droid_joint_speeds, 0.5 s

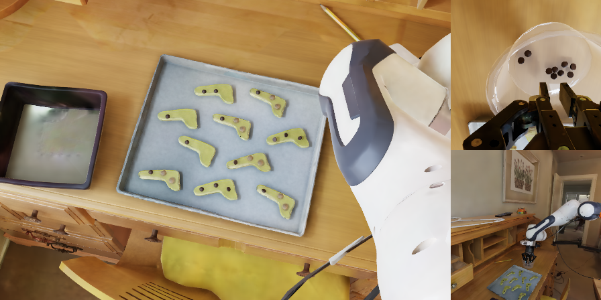R joints -25 46 6 -89 10 132 -111, 655 -199 27, 2 22 -98, -99 11 0, 16. Camera 323 -14 843, 36 3 -93, 8 -100 0

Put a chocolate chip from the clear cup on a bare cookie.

[0.00, 0.02, 0.00, 0.00, 0.00, 0.02, 0.00, 0.80]
